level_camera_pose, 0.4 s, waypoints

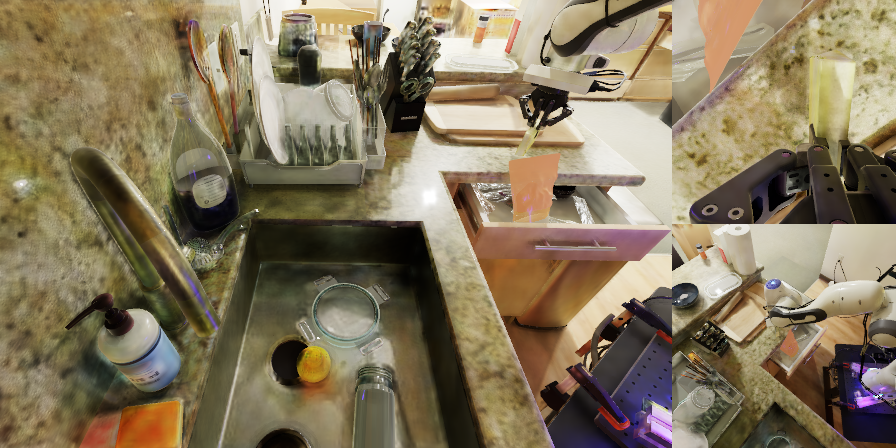R 547 408 820, 0 100 0, -76 1 65, 10. Camera 494, 1 68 73, 100 -2 0
R637602455500600500424501565010

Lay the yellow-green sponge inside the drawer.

R674602446498600500403498524000
